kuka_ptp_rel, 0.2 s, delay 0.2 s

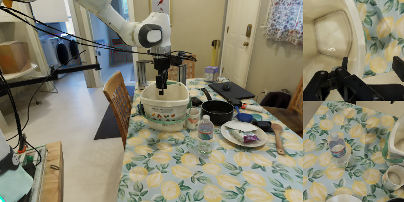R joints 18 28 -2 -100 1 130 -122, 642 192 267, 2 1 -100, -64 -77 -3, 70. Camera 286 -528 600, 34 84 -43, 91 -40 -6

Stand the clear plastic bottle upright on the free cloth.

PTP_REL {A1 -1.36, A2 0.08, A3 -0.45, A4 -0.03, A5 0.90, A6 0.42, A7 0.73}
GRIP(84.1)
